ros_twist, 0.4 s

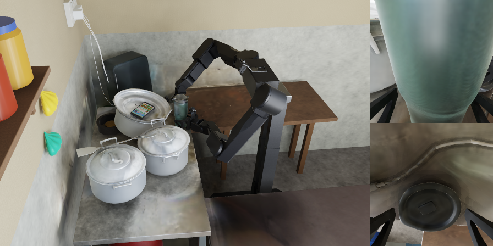R 366 -399 26, -1 0 -100, 13 -99 0, 99. L 376 -242 59, 72 -69 -4, -69 -72 0, 99. Camera 525 1575 1268, -8 -82 -56, -100 9 0

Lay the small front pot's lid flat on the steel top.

right_twist: {linear: {x: -0.029, y: -0.045, z: 0.085}, angular: {x: 0.00, y: 0.01, z: 0.00}}
right_gripper: {position: 0.100}
left_twist: {linear: {x: -0.071, y: 0.080, z: 0.025}, angular: {x: -0.01, y: -0.01, z: -0.01}}
left_gripper: {position: 0.100}
